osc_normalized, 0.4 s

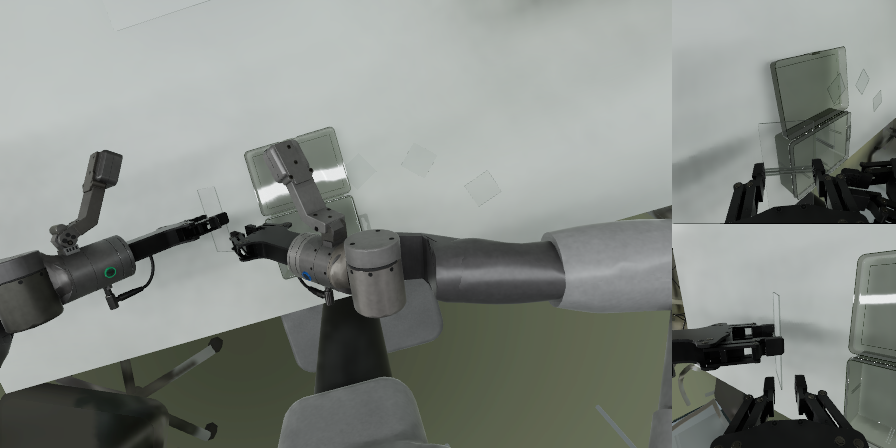R 288 82 151, 20 67 -71, 0 -73 -69, 19. L 319 134 117, -1 -63 -78, -4 -78 63, 46. Camera 381 -93 762, -19 7 -98, -29 -96 -1

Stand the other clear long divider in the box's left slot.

[0.011, 0.019, 0.011, 0.039, -0.014, 0.002, 0.47, 0.001, 0.010, -0.005, -0.154, 0.019, 0.048, -0.08]
